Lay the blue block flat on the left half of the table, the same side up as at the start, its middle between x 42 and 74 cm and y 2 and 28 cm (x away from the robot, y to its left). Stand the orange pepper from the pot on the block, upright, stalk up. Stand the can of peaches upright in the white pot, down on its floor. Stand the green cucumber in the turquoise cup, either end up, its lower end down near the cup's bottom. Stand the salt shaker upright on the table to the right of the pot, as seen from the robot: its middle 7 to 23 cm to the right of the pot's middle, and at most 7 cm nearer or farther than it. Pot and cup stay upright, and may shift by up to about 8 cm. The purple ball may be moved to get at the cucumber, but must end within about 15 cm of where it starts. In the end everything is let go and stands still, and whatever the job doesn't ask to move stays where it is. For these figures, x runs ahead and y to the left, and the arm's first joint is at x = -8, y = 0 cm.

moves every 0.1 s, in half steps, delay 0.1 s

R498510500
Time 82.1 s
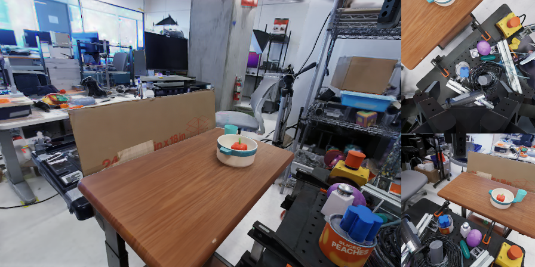C522 R574492322499600501599501514085

R492538503
R485580505
R478620502
R478648490498498498500
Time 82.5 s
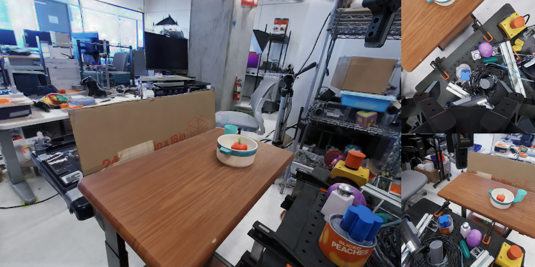C522 R572503323499600502599501514085

R483662475
R490668459
R498662447498498498500
R507646440
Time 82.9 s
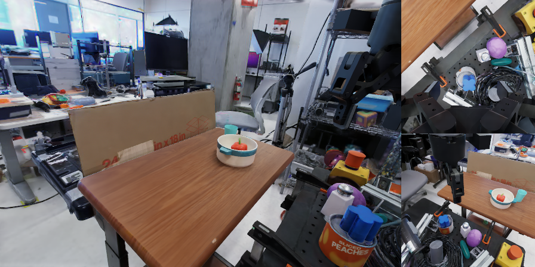C522 R569533317499600501599500515085

R513622439
R515592446
R511558461
R507526480
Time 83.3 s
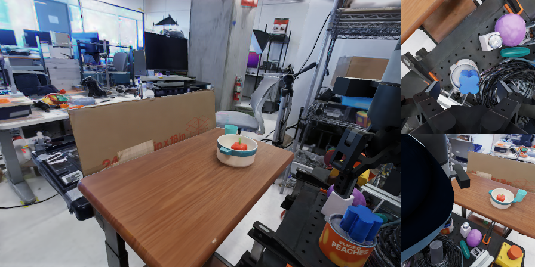C522 R571551308500600501599500516085

R504508491
R503504495
R503504495
R501504496
R503504495
R502502498
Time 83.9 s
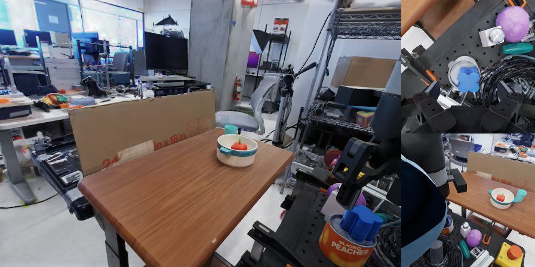C522 R571552307500600500599500516085

hold
hold
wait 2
R500508500500496500468
R498514500500492500468
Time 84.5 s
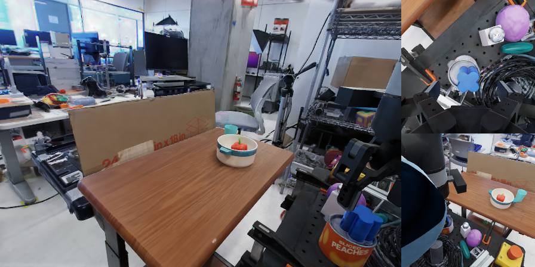C522 R572552307500600500599500516084

R498522500500494500469
R498524500500498500484
R500526500
R500524500
